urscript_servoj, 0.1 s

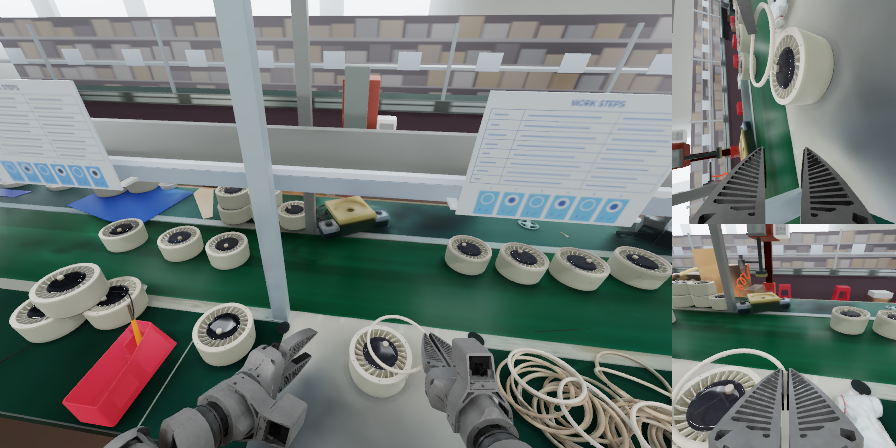R joints -128 -18 -11 -148 9 -22 -22, 238 -184 117, 90 0 -43, 0 -100 2, 5. L joints 91 79 49 -151 52 44 -3, 230 80 110, 77 -44 -47, -41 23 -88, 49. Base. Camera -115 24 648, 84 -1 -55, 0 -100 1
servoj([-2.2358, -0.3145, -0.1909, -2.5772, 0.1521, -0.3858, -0.3922]) # right
rq_move(244) # right
servoj([1.5904, 1.3845, 0.8518, -2.6304, 0.9044, 0.7618, -0.0504]) # left
rq_move(150) # left
set_base([0.000, 0.000, 0.0000])

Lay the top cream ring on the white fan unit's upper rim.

servoj([-2.1864, -0.3366, -0.2337, -2.5141, 0.1340, -0.3475, -0.3632]) # right
rq_move(254) # right
rq_move(148) # left
set_base([0.000, 0.000, 0.0006])
